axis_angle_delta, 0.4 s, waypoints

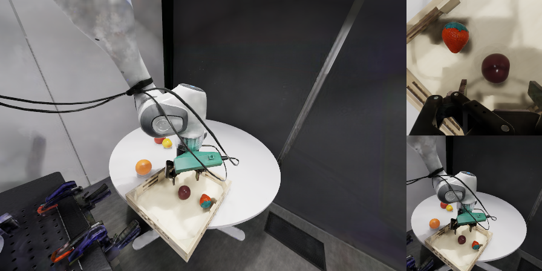R 467 -195 78, -1 0 -100, -83 56 1, 83. Camera 194 -424 476, 74 48 -47, 58 -80 11

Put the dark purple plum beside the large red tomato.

position: -0.5 0.2 0.3; rotation: 0.84 -0.23 -0.50 0.4; gripper: 8.4
